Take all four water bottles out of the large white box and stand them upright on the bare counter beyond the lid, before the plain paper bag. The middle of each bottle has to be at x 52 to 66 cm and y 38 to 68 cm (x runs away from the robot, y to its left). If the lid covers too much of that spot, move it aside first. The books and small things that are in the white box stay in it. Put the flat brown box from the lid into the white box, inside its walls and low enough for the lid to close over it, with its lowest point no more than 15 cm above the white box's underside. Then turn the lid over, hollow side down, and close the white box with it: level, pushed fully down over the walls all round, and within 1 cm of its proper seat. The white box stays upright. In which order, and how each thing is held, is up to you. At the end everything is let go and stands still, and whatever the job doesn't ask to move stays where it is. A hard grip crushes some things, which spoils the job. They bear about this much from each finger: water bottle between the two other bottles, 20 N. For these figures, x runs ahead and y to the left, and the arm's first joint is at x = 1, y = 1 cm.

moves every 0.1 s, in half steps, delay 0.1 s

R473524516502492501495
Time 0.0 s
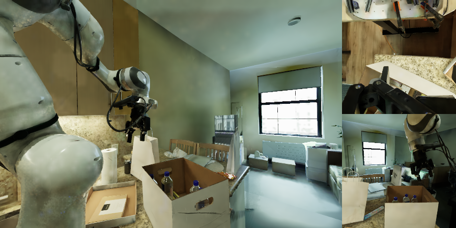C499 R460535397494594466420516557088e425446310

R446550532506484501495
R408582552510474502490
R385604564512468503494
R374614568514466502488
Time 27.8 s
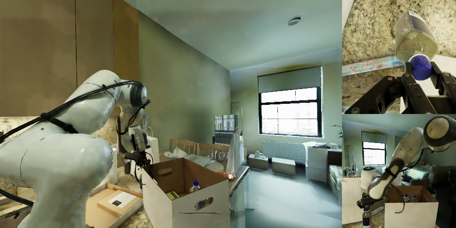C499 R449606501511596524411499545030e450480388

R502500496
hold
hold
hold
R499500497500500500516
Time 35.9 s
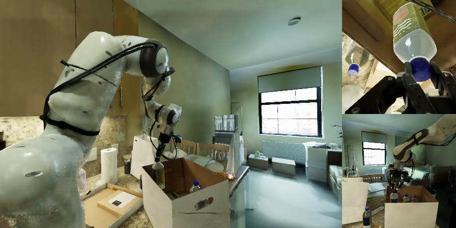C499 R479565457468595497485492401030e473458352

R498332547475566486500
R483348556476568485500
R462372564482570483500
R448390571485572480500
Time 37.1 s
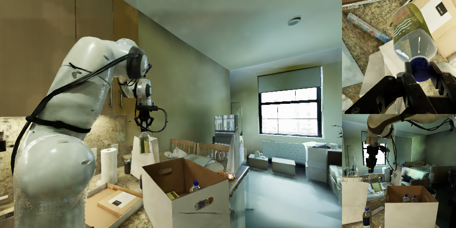C499 R447534491496599511404499473030e454457363

R410602566524572491500
R413618564527572495500
R426640561528568497500
R438654557528566502500
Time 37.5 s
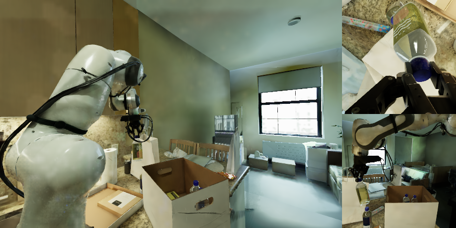C499 R434547501506597522400505506030e450461370

R466670550525554503500
R486680544523544506500
R515684534515526505500
R533684524509514504500
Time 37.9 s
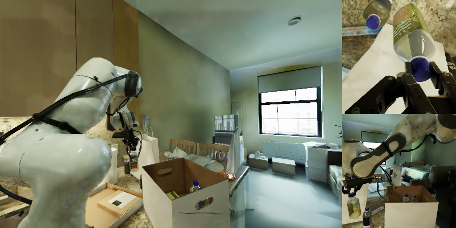C499 R427576509514594532406502535030e446472381

R535664516505506504500
R529644513
R516606514
R505578513
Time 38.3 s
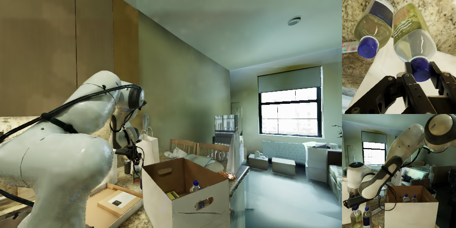C499 R432598510514594532407501537030e447481389

R499542513
R499516513
R500502509
R503502503
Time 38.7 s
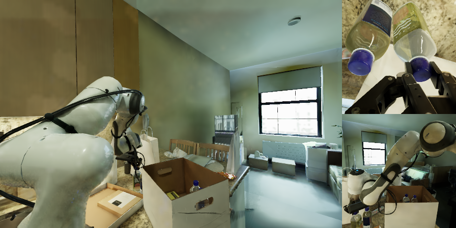C499 R432605511513593533407500537030e447486392

R504504502
R505504503
R504504502
hold
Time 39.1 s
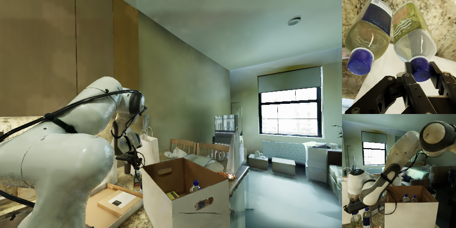C499 R432606511513593533407500538030e446486392

hold
hold
hold
R500500500500500500516
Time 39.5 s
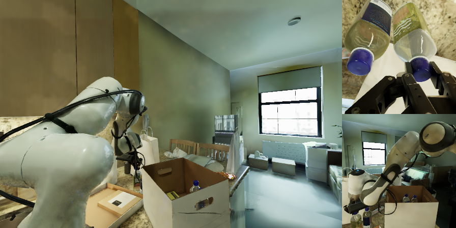C499 R432606511513593534407499538030e447486392

R500500500500500500516
R500500500500500500514
hold
R497468492
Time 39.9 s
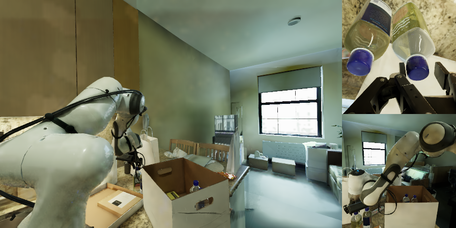C499 R432606511513593534407499538046e447486392

R494438484
R511392466
R529356443
R569352408491506500500
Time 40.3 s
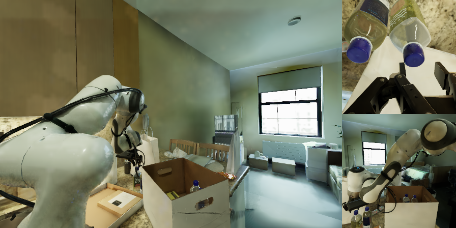C499 R432599513513592537407498538046e447483390

R604362380485508500500
R631394360479510502500
R640420349475510502500
R644448344475512502500
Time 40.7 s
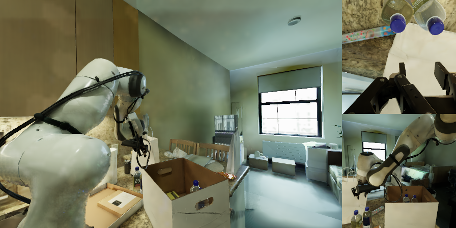C499 R448579505514593534410497543046e452469378

R642464345475512502500
R637478350477512503500
R636486353479512503500
R633494359484510501500
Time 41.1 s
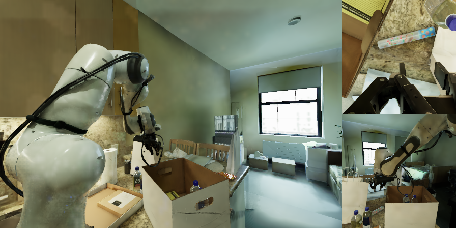C499 R476574487516595525415501552046e457460366

R634500361489508499500
R634508366496506498500
R634514372505504498500
R632524376512502499500
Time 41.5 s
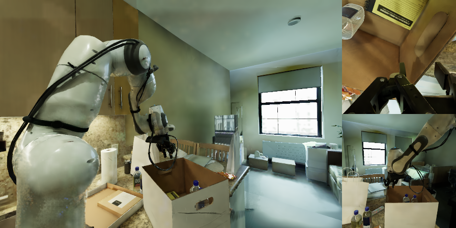C499 R500575471519596522418503558046e461456358

R631530378514500498500
R627540382512498499500
R622546389509496500500
R592552415
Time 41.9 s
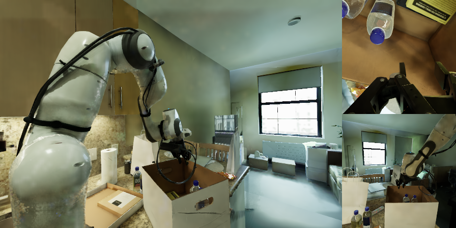C499 R523581455522593529420500559046e467456354

R568560439
R530546468
R506530487
R493512497
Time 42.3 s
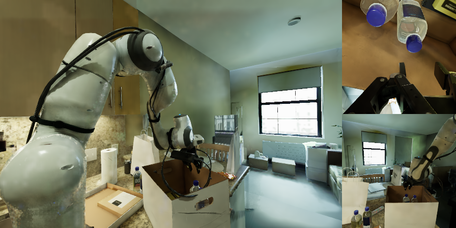C499 R533587448522593530420500559046e472458353

R492500498
R495496497
R495498497
R493498497
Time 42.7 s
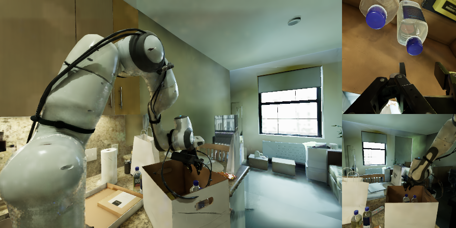C499 R533588448521593530419499558046e473459353

R493498497
R493498497
R495498496
R496498494
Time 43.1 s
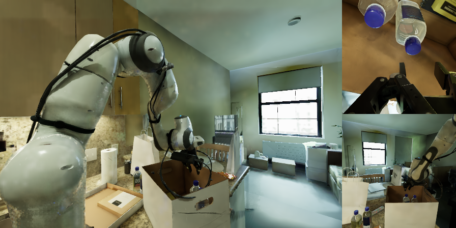C499 R532588448520593531418499557046e473459353

R499498493
R499498493
R499498493
R499498493
R500498496
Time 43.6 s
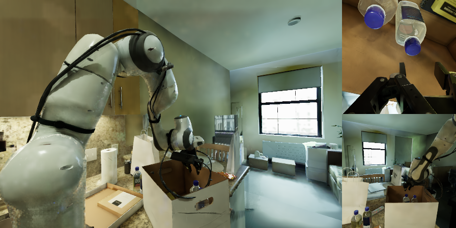C499 R532588448520593530418499557046e473458353

hold
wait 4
R503530503
R507558510
R511582514
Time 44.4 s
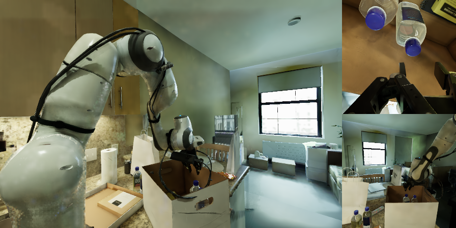C499 R532589447520593530418499558046e473459354

R518600524
R521594532
R523584537
R521558536503502497491
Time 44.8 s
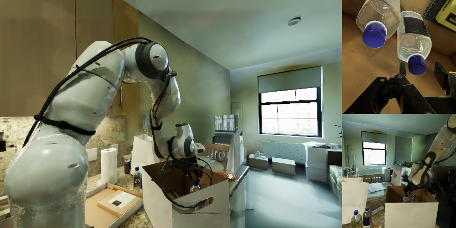C499 R532600446519594528418499557046e476463358

R518534533504502495491
R516518527504502495493
R513510524504502495500
R512510521
